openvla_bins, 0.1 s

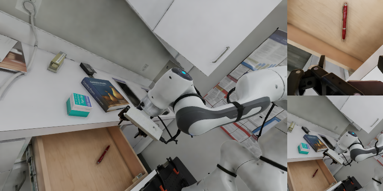R -75 158 523, -57 66 49, -77 -64 -4, 88. Camera 356, 60 -74 -29

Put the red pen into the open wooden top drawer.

128 129 128 128 128 128 254
